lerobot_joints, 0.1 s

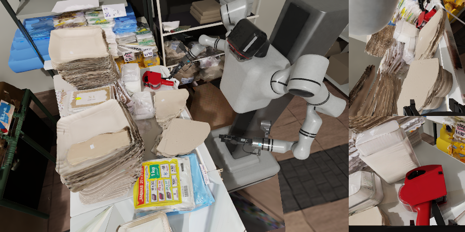R joints -34 123 -57 -93 -118 -56 142, 212 -471 82, 66 -13 -74, -44 -87 -24, 66. L joints 57 -118 100 70 59 77 33, 125 130 138, 77 -58 -27, -40 -12 -91, 66. Camera 503 510 957, -19 -57 -80, -95 31 0
{"right_j1.pos": -33.8, "right_j2.pos": 122.6, "right_j3.pos": -57.0, "right_j4.pos": -93.5, "right_j5.pos": -117.6, "right_j6.pos": -55.5, "right_j7.pos": 141.7, "right_grip.pos": 100, "left_j1.pos": 56.9, "left_j2.pos": -117.9, "left_j3.pos": 100.2, "left_j4.pos": 70.4, "left_j5.pos": 59.3, "left_j6.pos": 77.2, "left_j7.pos": 32.8, "left_grip.pos": 100}

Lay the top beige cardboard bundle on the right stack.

{"right_j1.pos": -33.8, "right_j2.pos": 122.6, "right_j3.pos": -57.0, "right_j4.pos": -93.5, "right_j5.pos": -117.6, "right_j6.pos": -55.5, "right_j7.pos": 141.7, "right_grip.pos": 100, "left_j1.pos": 53.5, "left_j2.pos": -119.3, "left_j3.pos": 104.9, "left_j4.pos": 63.3, "left_j5.pos": 54.9, "left_j6.pos": 78.0, "left_j7.pos": 44.1, "left_grip.pos": 100}
